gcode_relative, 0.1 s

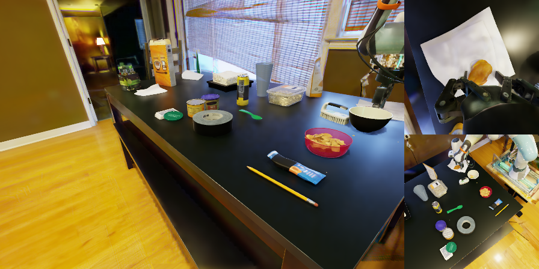R 325 -504 11, 0 1 -100, 0 100 1, 81. Camera 170 513 330, 71 -53 -45, -62 -78 -7

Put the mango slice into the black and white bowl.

G91 G1 X0.3 Y-0.1 Z-0.2 A0.0 B-0.1 C0.1 S68.7
